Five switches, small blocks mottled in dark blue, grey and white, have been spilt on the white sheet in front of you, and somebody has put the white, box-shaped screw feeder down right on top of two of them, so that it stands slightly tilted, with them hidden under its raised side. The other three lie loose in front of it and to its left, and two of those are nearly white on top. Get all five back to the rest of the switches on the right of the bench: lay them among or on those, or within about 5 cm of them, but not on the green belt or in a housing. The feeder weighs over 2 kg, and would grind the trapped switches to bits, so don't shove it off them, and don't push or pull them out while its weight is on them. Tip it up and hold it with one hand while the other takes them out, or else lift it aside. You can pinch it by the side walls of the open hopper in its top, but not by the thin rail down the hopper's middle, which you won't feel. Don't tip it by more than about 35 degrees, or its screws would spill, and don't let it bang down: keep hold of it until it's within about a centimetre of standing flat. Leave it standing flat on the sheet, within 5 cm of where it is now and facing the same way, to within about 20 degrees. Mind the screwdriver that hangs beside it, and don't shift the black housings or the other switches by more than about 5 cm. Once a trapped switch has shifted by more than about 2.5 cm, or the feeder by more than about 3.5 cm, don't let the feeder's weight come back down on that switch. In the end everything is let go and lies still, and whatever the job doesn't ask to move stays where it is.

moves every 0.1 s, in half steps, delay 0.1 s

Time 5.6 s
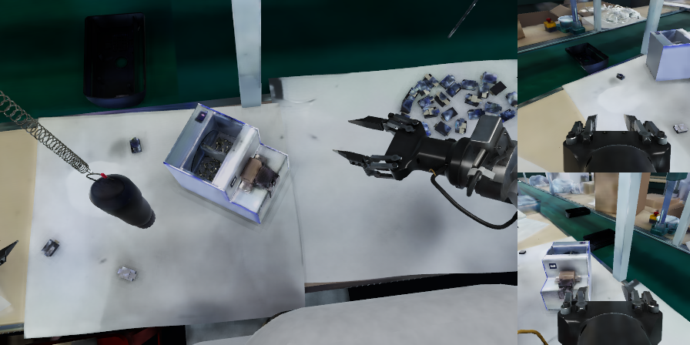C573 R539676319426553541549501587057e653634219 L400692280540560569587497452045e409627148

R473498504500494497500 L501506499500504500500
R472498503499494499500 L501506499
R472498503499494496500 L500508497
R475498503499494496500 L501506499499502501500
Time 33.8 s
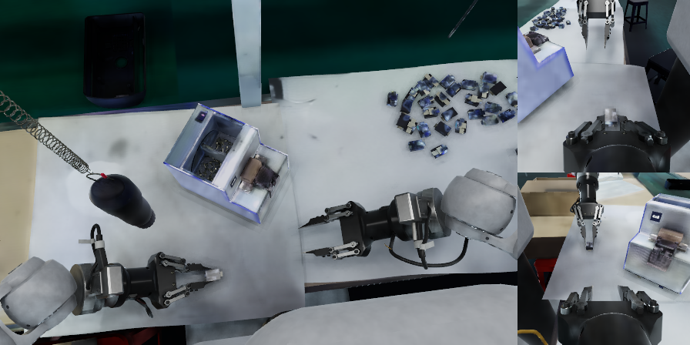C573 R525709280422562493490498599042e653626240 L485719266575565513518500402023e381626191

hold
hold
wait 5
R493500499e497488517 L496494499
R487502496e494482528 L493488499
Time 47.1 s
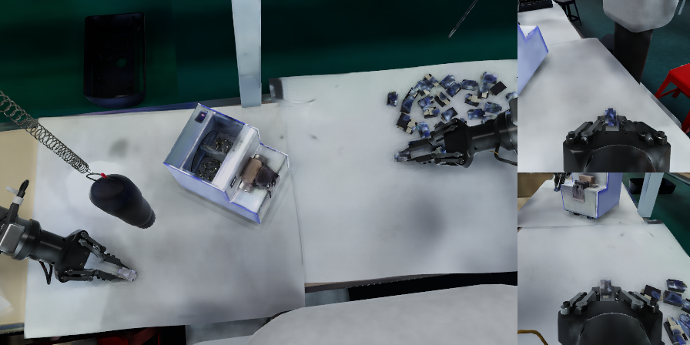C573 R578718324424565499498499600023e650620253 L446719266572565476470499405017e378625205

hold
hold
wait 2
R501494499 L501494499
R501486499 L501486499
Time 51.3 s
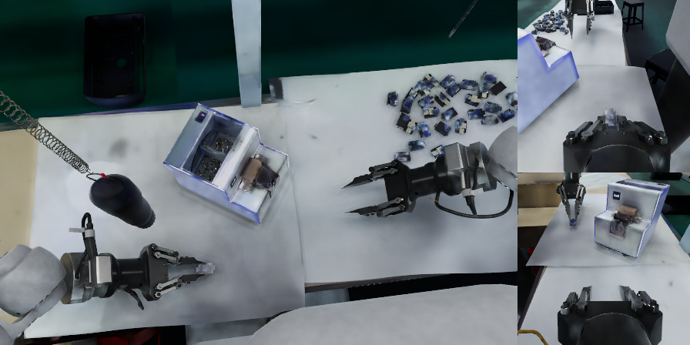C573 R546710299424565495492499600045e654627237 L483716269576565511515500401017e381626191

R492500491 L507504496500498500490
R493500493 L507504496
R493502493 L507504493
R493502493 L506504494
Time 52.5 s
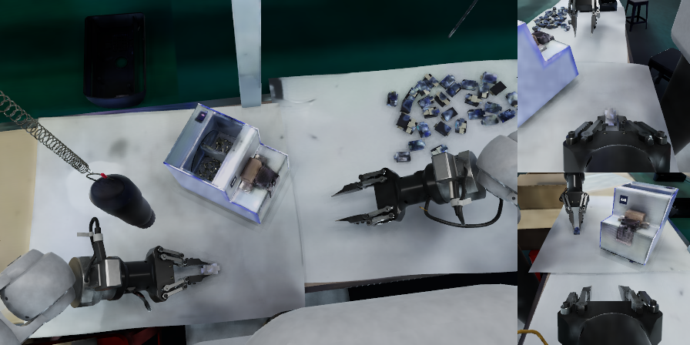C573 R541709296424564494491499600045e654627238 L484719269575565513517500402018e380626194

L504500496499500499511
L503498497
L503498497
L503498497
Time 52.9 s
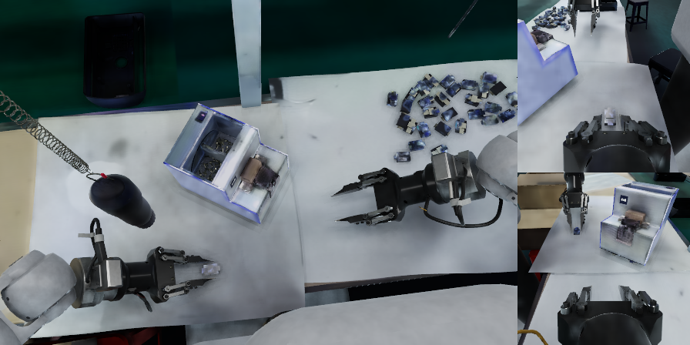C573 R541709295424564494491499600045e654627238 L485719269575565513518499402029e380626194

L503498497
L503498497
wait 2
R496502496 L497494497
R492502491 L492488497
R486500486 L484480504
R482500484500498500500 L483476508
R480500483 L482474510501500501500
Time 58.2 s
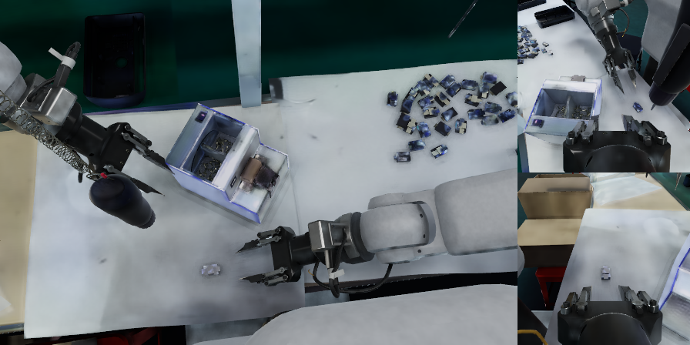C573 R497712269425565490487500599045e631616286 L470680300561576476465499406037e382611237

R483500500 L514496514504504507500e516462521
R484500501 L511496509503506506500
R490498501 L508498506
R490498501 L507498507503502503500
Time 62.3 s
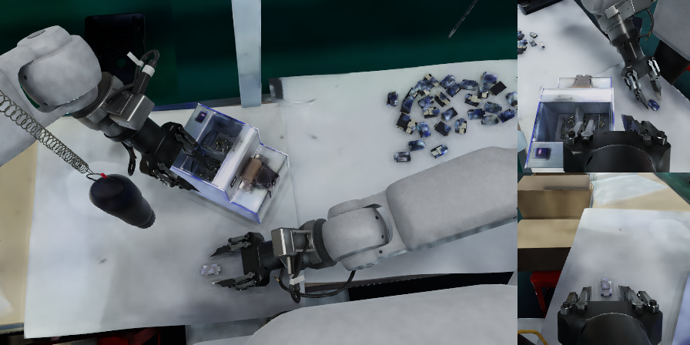C573 R484718268425565490486499599045e617624300 L483691303551583476457500410037e394593253

R494504500 L504512493
R494504500 L503512494
R497502500 L501508496
R499500501500498500460 L501504496499502501463
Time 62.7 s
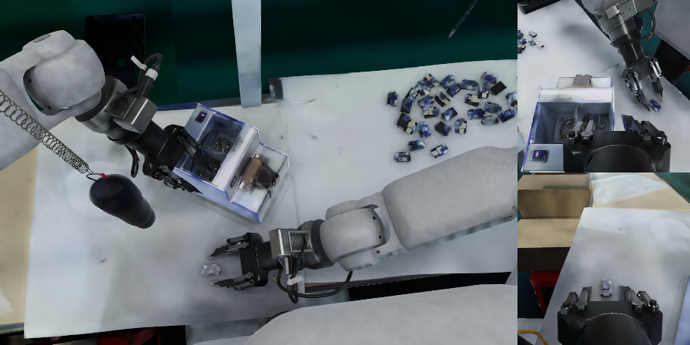C573 R484719268425565490486499599045e616624300 L484692303551583476457500410037e395594254

R499500501500498500460 L501502496499502501463
R497500503500500500467 L500502497499500499475
R499498501500500500484 L500500500499500499495
R500498500500500500484
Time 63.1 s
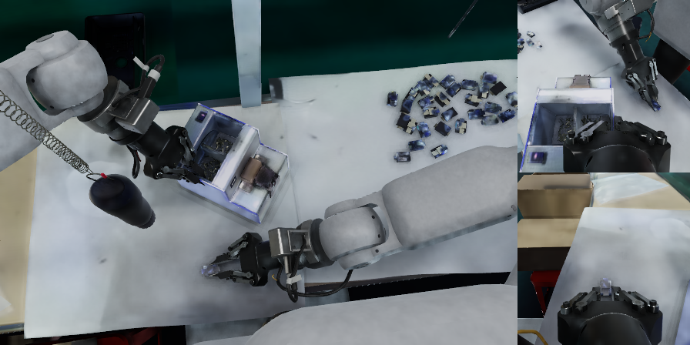C573 R483719267425565489486500599017e615624301 L484693302551583475456499410005e395594254

R500500500500500500484
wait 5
R504494501
R507486501
R520476506
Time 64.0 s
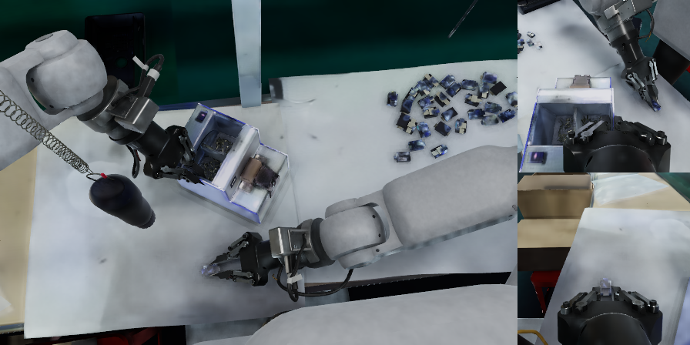C573 R484718268425565489485500599017e617623300 L484693302551582475456499410005e395594255

R531470509
R547474516501502501490
R555478518501504504490
R561488524500508503490
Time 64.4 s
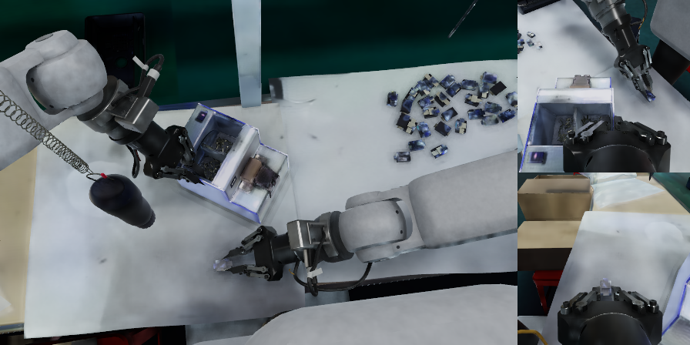C573 R491712270424564490486499599017e626619292 L484693302551582475456499410005e395594255

R562494528500508503490
R562498534499506501490
R561500541500508500490
R559500548501508499490
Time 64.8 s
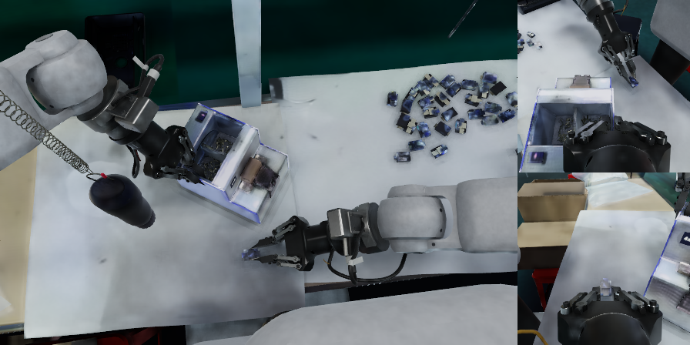C573 R505711277422563493491500600017e640617274 L484693302551582475456499410005e395594255

R558500547501506499490
R556500554
R555502552
R556502554501504499490
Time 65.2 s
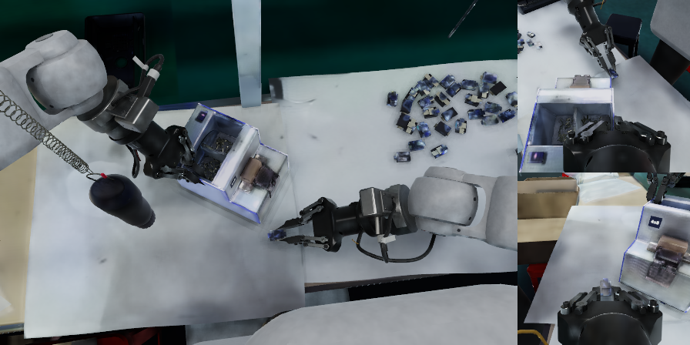C573 R515711284422563495493500600017e647618261 L484693302551582475456499410005e395594255

R558502552
R556502554
R558502555
R558502555500504497490
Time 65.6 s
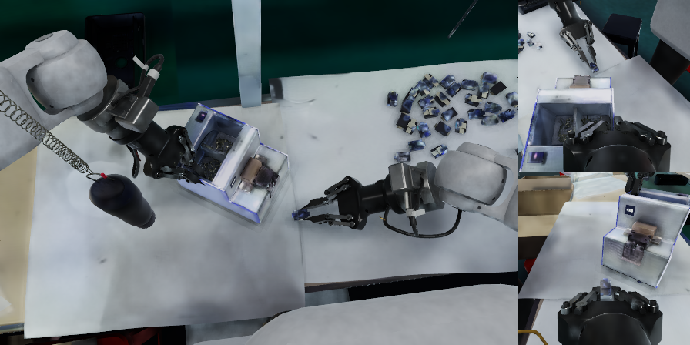C573 R527711293423563495493500600017e650620253 L484693302551582475456499410005e395594255

R558502555
R556500554
R558500555
R558500555
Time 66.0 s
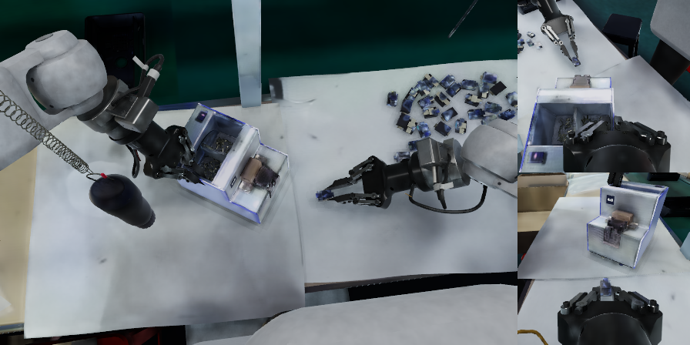C573 R538711303423564495494500600017e651621250 L484693302551582475456499410005e395594255

R558500555501504499490e501506493
R559502554e501504496
R558504550
R559504551501504499490
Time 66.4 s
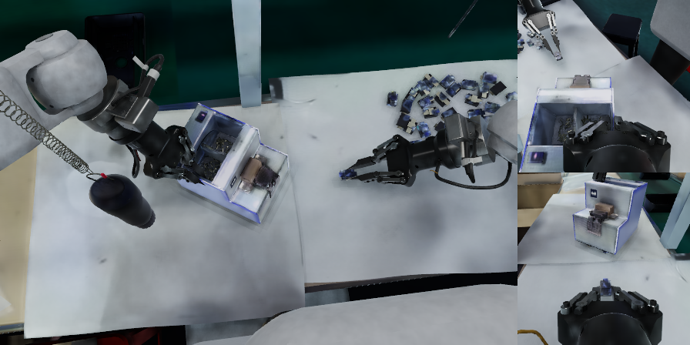C573 R549711313423564496495500600017e651621250 L484693302551582475456499410005e395594255

R558502552
R558502550
R559502551
R559504551
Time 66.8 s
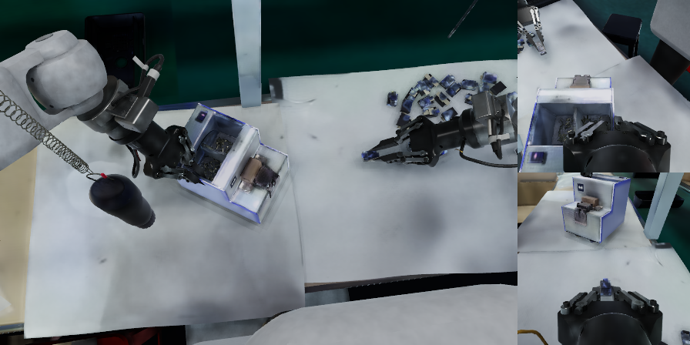C573 R562711324423564497496499600017e650620253 L484693302551582475456499410005e395594255

R555504547500504497490
R537504531
R528510523
R527514521
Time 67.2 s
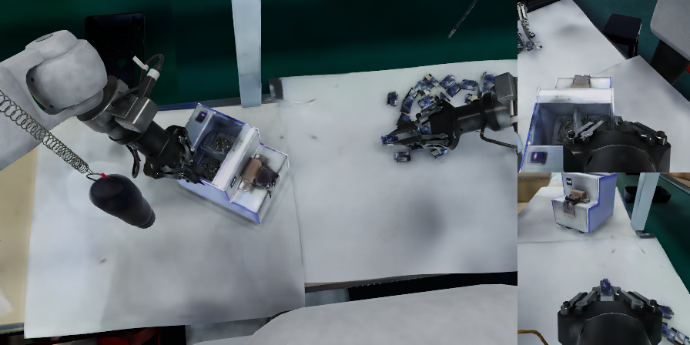C573 R569711331424565499497499600017e649619257 L484693302551582475456499410005e395594255

R528516523
R518520513
R511524506
R507522501
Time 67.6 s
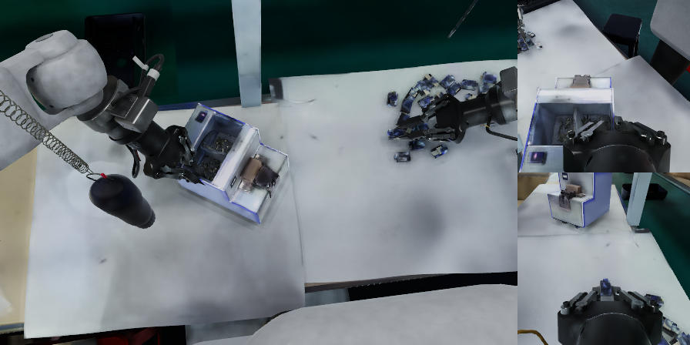C573 R573714334424565499497498600017e647618261 L484693302551582475456499410005e395594255

R507518501
R504516501
R504514501
R503514500
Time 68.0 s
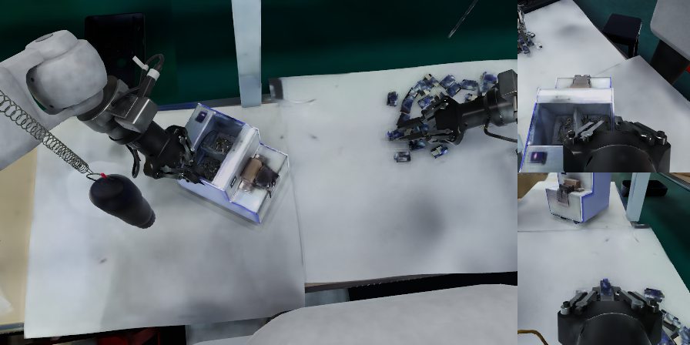C573 R574717335424565499497499600017e647619263 L484693302551582475456499410005e395594255

R506512500
R504510499499502499514
R501508499500502500514
R500506497500500500511
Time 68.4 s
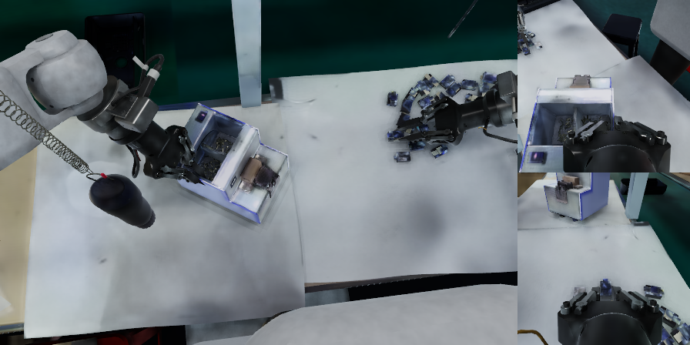C573 R574718335424565499498498600023e646619264 L484693302551582475456499410005e395594255

R501504496
R503504497
R503504497
R503502497
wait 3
R500494500
R500486500 L497500500
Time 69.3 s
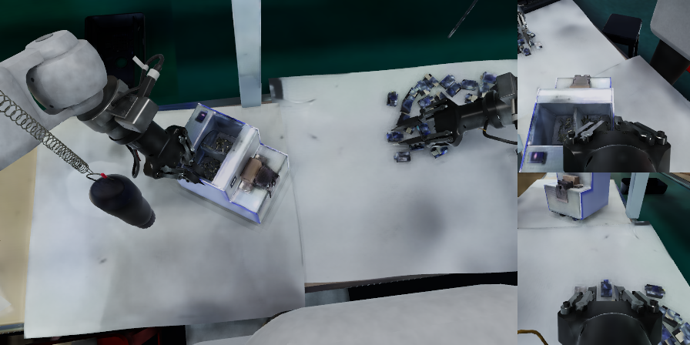C573 R574719335424565499498499600029e646619263 L484693302551582475456499410005e395594255

R496476499500500500517 L497498500500500497496
R490470496500500500517 L496498501499500496496
R486472497501500501511 L494496503497500494496
R482478493 L493496504
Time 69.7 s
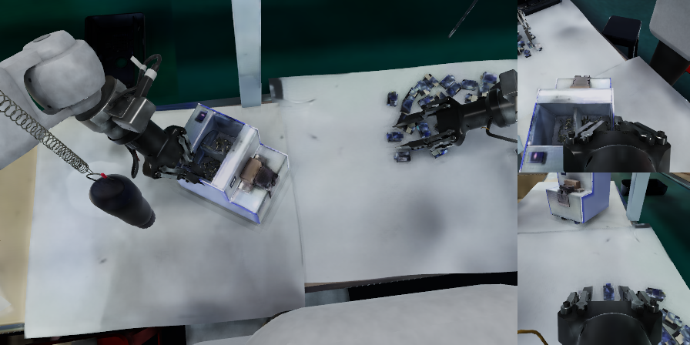C573 R574715334424565499498499600044e647619261 L484693302552581474456499410005e395594254

R479482487 L493496504497498497496
R475482486 L493496504499498496496
R475482489 L492496506499498496496
R475488489 L493496507499498496496
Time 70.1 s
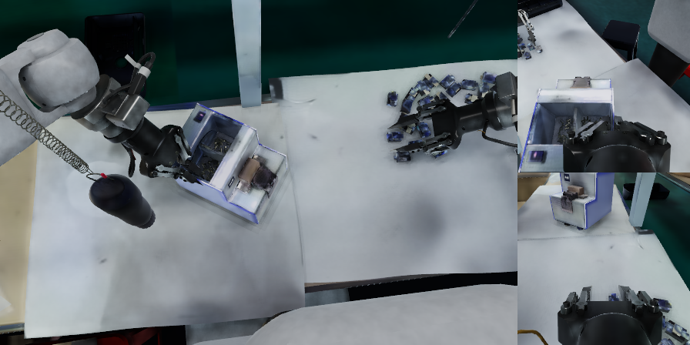C573 R570712331424565499498499600045e649619257 L483692302554579473456499410005e394595254

R476492487 L494496506
R477494486 L494494506499498496496
R479492487 L494494506
R482494490500502500500 L496496507e504494501
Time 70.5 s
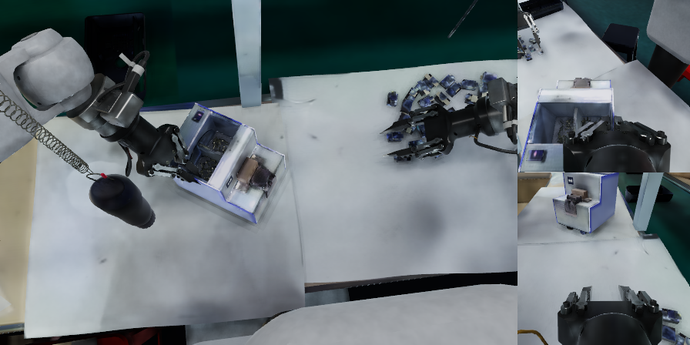C573 R566711328424565499498499600045e650619255 L482692303556578472456499410005e394596254

R482494493 L496494507500498497496e504492501
R484494493 L496494507
R487494493 L497494506500500497496
R489496494 L499494507
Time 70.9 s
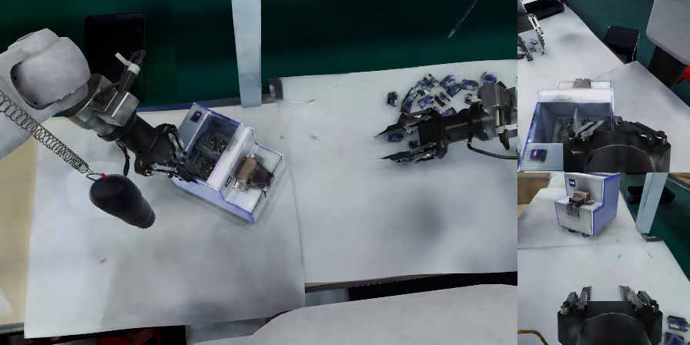C573 R563711326424565499499500600045e650620253 L482692303557577471456499410005e394596254

R487496496 L499494507
R489496497 L499494507499498499496
R490496496 L499494507
R490496496 L499494507
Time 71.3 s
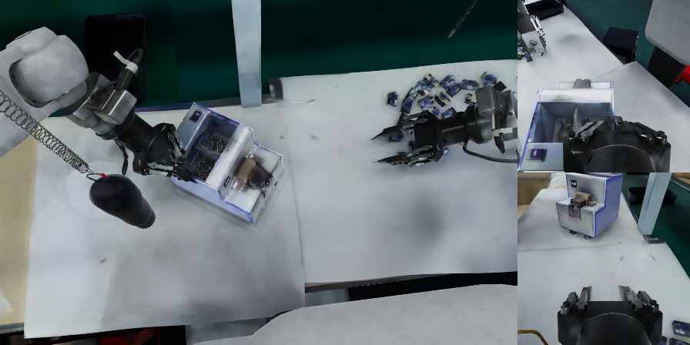C573 R561711324424565499499500600045e650620253 L481692303557576470456498410005e394596254

R490496496 L499494507500498497496
R492496497 L499494507
R492496497 L500494508e506490500
R490496496 L500494506e506488500
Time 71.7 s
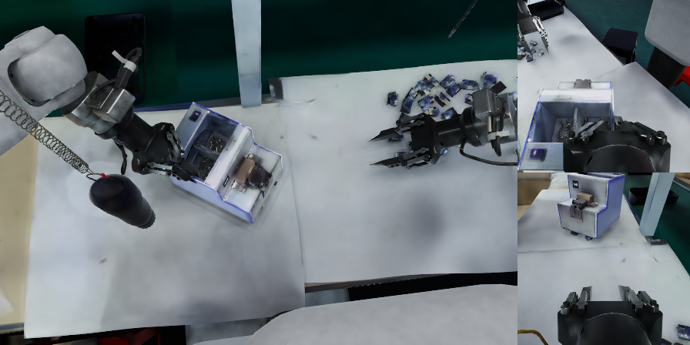C573 R560711323424565499499500600045e651620252 L481692303558576470456498410005e394596254

R490496496 L500496506500500497496
R490496496 L501496504
R492496497 L501496504
R492496497 L501496504
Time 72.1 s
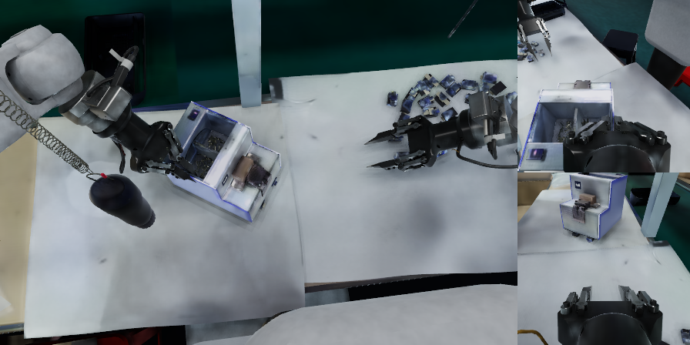C573 R558711322424565499499500600045e651621252 L481691303559575470456498410005e394595255

R494496500 L503496503
R497496503 L503496503
R500496503 L503498500
R500496503 L503498500
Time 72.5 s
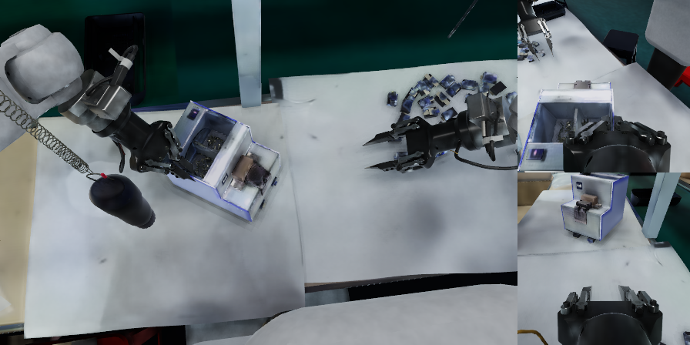C573 R557711322424565499499500600045e651621251 L480691304559575470456498410005e394595255

hold
hold
hold
R493496499500502500513
R487492496500504500513
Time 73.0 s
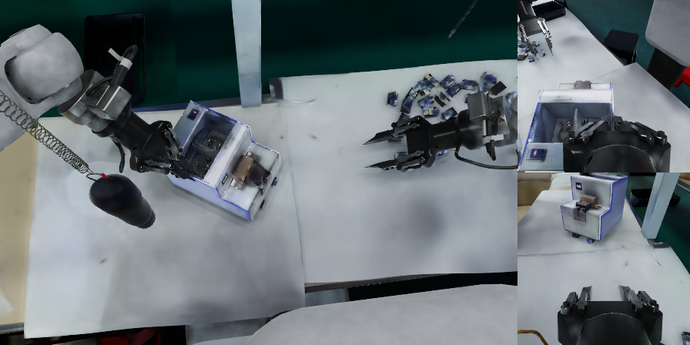C573 R557710322424565500500499600049e651621250 L480691304559575470456498410005e394595255

R473482487500508500509
R460476483501510499500
R448468476501512499500
R442464473500514500500
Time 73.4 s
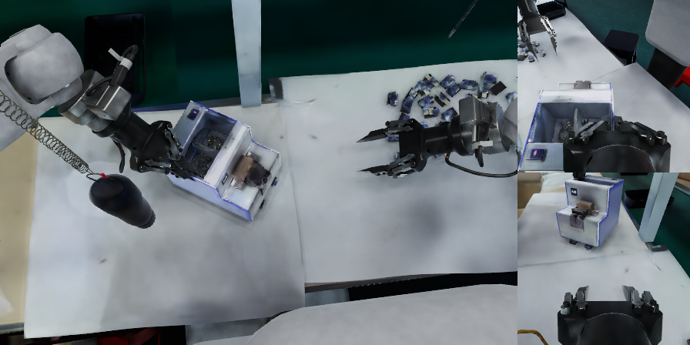C573 R552707320425566506507499600058e652623246 L481691304559575470456498410005e394595255

R439460470500514500500
R436460470501512499500
R436460470501512499500
R438462469499514499500
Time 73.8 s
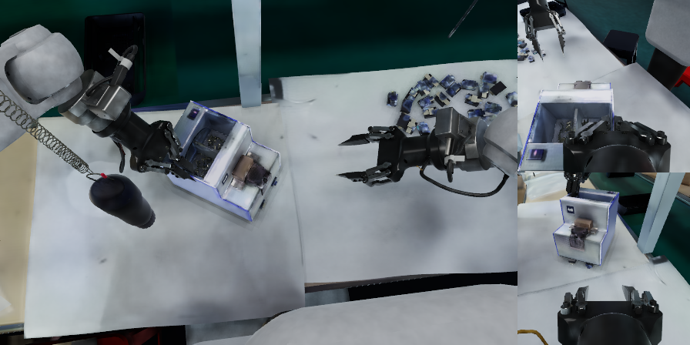C573 R539699315428568516520499598058e653625241 L481691304559575470456498410005e394595255

R439464470499514499500
R438466469501512499500
R436472470500512497500
R435476472499512496500
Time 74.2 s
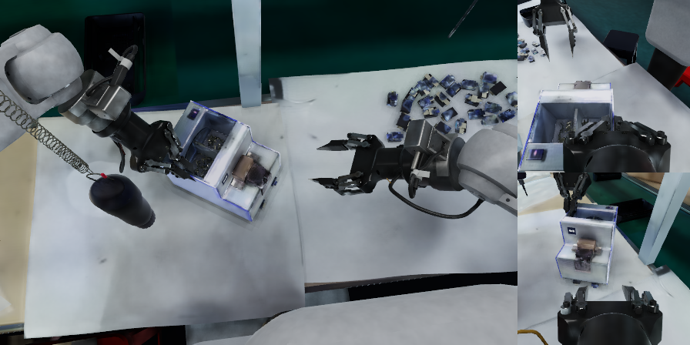C573 R529693311431569523531499595058e653624243 L481691304559575470456498410005e394595255

R436484476499512496500
R445490479499508496500
R458496480499506496500
R477498489
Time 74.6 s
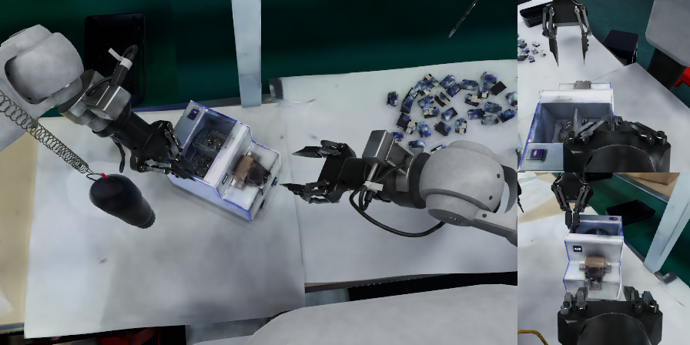C573 R517690308436571530541499591058e649615256 L481691304559575470456498410005e394595255

R480500489499502499500e482466532
R477498494499506499500e476458541
R477498491
R483500491499502499500
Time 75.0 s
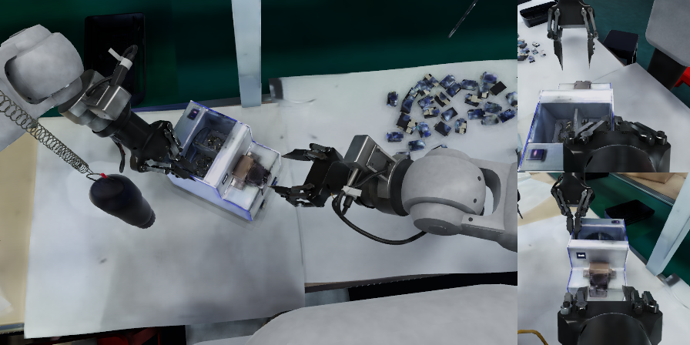C573 R512689307438572531543499590058e645609263 L481691304559575470456498410005e394595255

R486498494
R487500493499502499500e480470523
R487500496e479464524
R489500494500502497500
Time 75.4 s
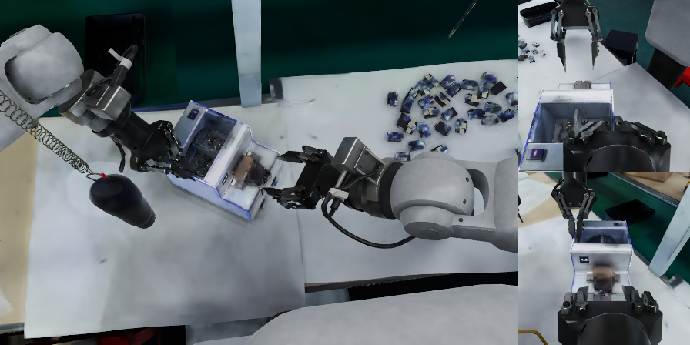C573 R510689306439573532545499589058e642605268 L481691304559575470456498410005e394595255

R490500496499504499500
R493498496
hold
hold
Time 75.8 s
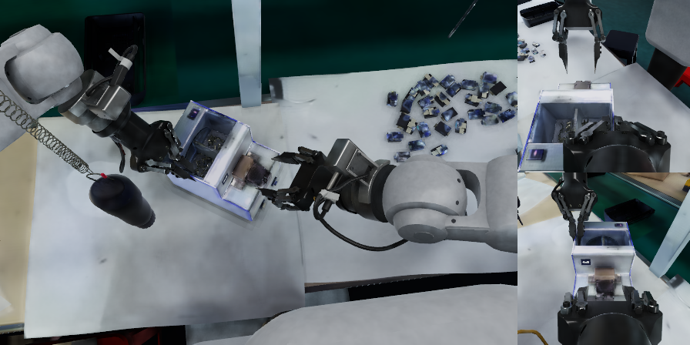C573 R509688306440573532546499589058e639602271 L481691304559575470456498410005e394595255

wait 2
R492516503
R486526506
R487528507
R494516506
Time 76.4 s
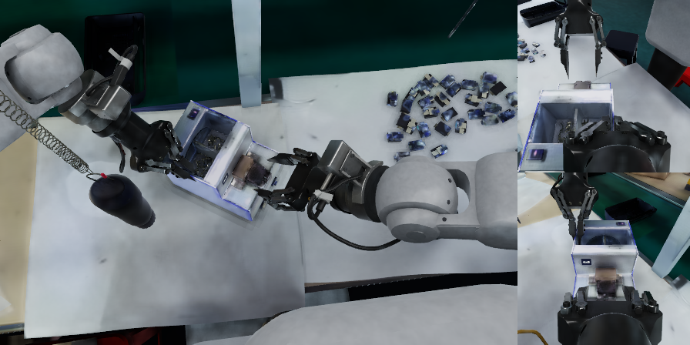C573 R507691306440573532546499589058e637601274 L481691304559575470456498410005e394595255

R496514504
R494514506
R494514503
R496512504501502501500
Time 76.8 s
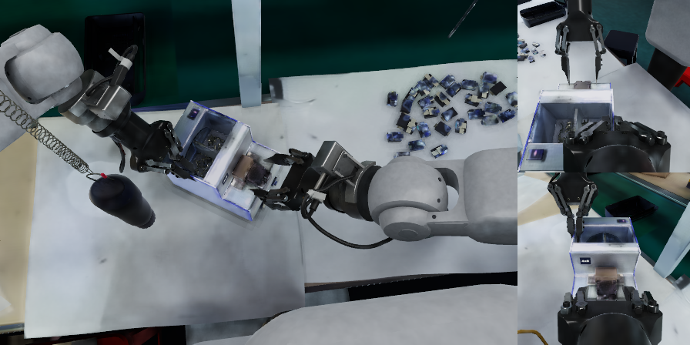C573 R505694307440573532546499589058e634601278 L481691304559575470456498410005e394595255

R496512504
R496514501
R497512503
R497508503
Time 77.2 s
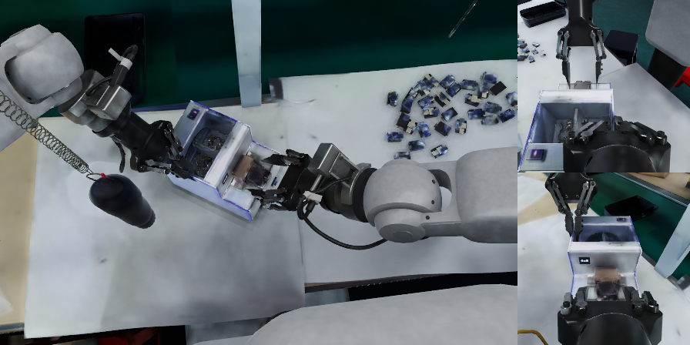C573 R504696308439572533547499588058e632602280 L481691304559575470456498410005e394595255

R500506503500500500460
R501502501500500500460
R501502501500500500460e496492501
R501502499500500500465e496492501
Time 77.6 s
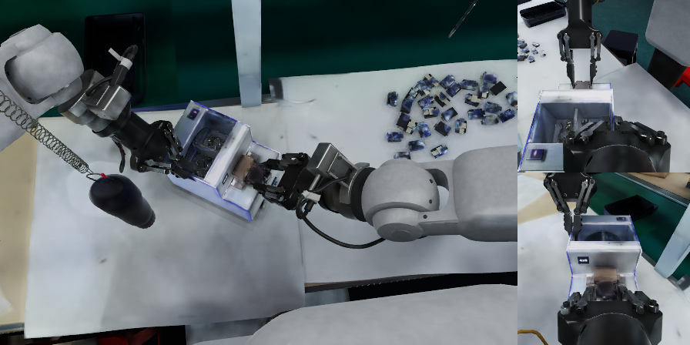C573 R504697308439572533547499588036e632602281 L481691304559575470456498410005e394595255

R501502499499500499465
R501502499499500499465
hold
hold
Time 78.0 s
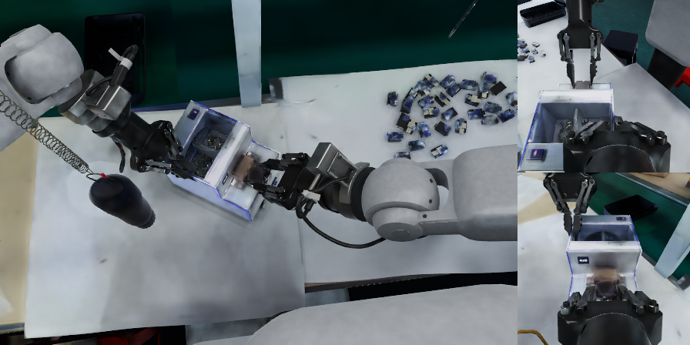C573 R504697308439573533547499588036e631601281 L481691304559575470456498410005e394595255

hold
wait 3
R500500500 L499498501
R500498500 L499498501500500497496
R499494501499500496490 L497496503497500494496
